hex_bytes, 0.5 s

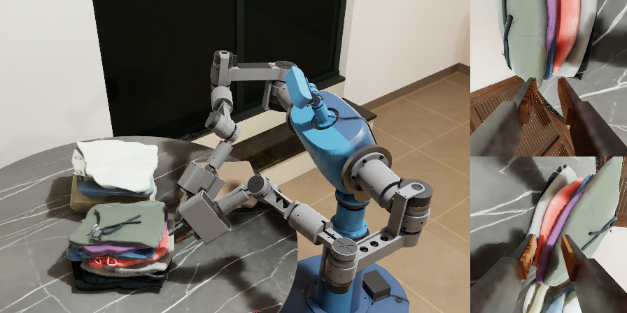R -164 1139 1361, -55 70 -46, -62 -71 -33, 27. L -173 1112 1214, -80 59 -7, 59 78 -19, 22. Base. Head -18 59. Camera 1275, 0 56 83, 100 0 0

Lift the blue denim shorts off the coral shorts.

8008008008008008009BF7FF7F59457F97FA7F6ADE800800800800800
